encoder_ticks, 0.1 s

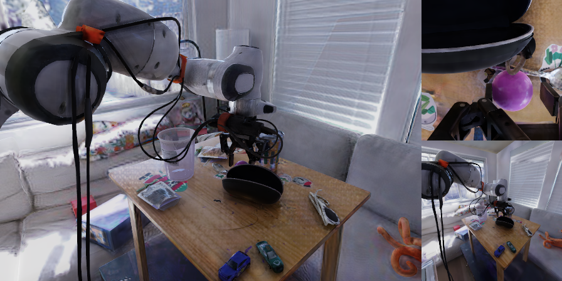R joints -11 28 13 -84 -6 110 -13, 686 -12 33, -2 2 -100, -27 96 2, 61. Camera 125 -460 415, 64 66 -38, 71 -70 -2
1921,2370,2191,1093,1982,3299,1903,61

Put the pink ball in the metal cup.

1924,2359,2187,1075,1973,3317,1919,43
